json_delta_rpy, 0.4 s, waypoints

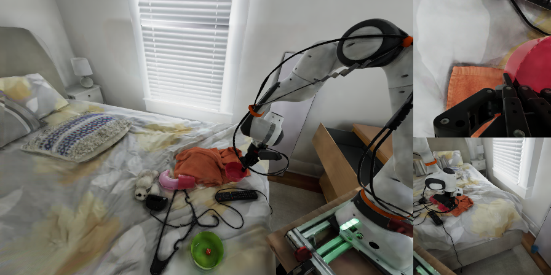R 454 172 44, 3 32 -95, 0 95 32, 2. Camera -52 661 691, 75 -37 -56, -41 -91 5

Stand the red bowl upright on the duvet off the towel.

{"arm": {"position": {"x": -13.8, "y": -0.1, "z": 40.9}, "rotation": {"roll": 0.1, "pitch": 1.4, "yaw": -0.6}, "grip": 0.00}}
